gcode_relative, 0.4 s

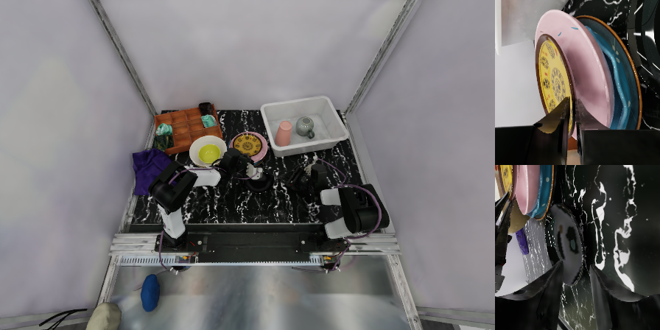R 284 -154 57, 65 60 -47, -11 -54 -83, 29. L 394 23 84, 62 -61 -50, -54 13 -83, 4. Camera -178 15 971, 51 0 -86, 0 -100 0

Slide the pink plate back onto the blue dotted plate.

T1 G91 G1 X0.0 Y0.0 Z0.0 A0.0 B0.0 C0.0 S29.7
T2 G91 G1 X-3.9 Y2.5 Z-18.7 A1.6 B2.5 C0.0 S0.0
